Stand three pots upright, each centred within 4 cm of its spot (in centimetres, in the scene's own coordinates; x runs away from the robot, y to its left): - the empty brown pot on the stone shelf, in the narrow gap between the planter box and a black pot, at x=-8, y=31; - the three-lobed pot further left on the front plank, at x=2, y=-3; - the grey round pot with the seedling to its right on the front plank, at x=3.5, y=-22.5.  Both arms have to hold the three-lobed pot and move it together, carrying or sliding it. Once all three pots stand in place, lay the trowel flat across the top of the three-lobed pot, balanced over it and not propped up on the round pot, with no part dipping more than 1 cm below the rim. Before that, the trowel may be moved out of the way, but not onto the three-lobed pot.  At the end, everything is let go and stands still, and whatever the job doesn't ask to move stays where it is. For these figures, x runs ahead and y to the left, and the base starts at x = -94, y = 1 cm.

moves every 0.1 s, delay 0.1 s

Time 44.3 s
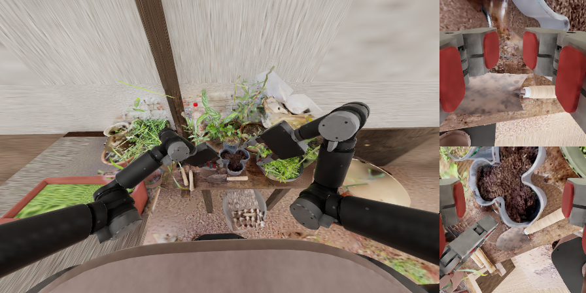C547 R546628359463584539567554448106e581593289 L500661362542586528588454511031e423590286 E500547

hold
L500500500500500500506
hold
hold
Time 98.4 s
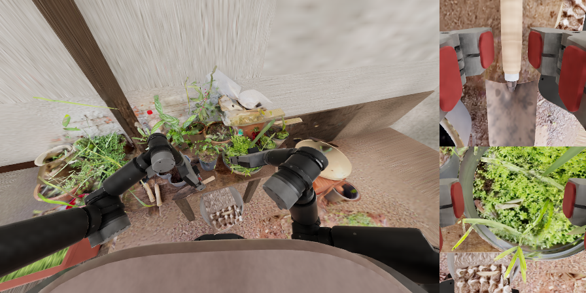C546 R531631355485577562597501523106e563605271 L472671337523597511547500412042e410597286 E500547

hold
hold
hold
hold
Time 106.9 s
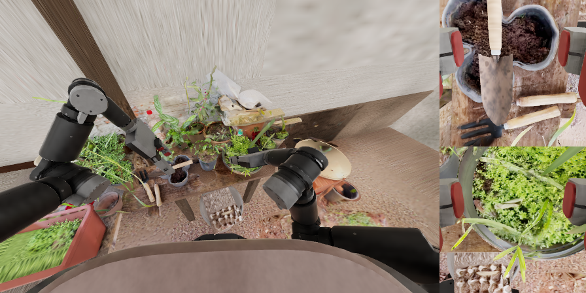C546 R531631355485577562597501523106e563605271 L433634349523597511533504405106e390573296 E500547

L498494496e504502500
L501498499
hold
hold
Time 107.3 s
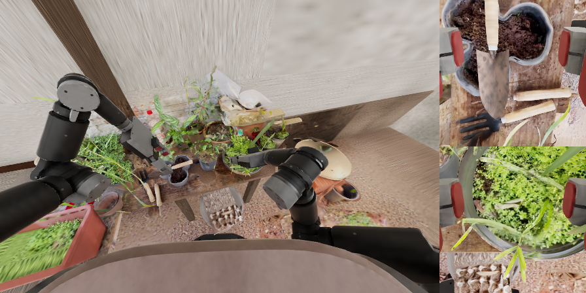C546 R531631355485577562597501523106e563605271 L432632347523597511533503405106e391572297 E500547

hold
hold
hold
hold
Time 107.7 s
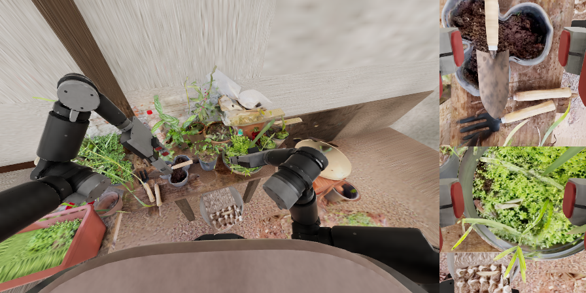C546 R531631355485577562597501523106e563605271 L432632347523597511533503405106e391572297 E500547

hold
hold
hold
hold
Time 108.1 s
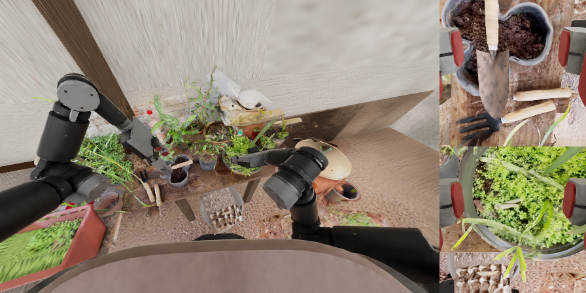C546 R531631355485577562597501523106e563605271 L432632347523597511533503405106e391572297 E500547

hold
hold
hold
hold
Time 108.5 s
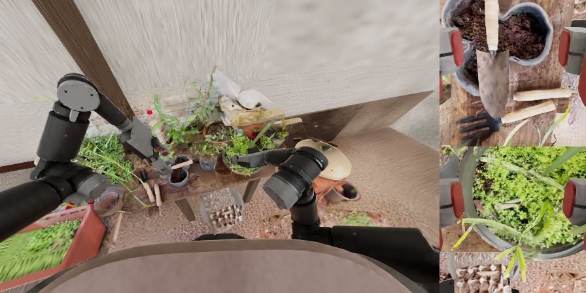C546 R531631355485577562597501523106e563605271 L432632347523597511533503405106e391572297 E500547

done
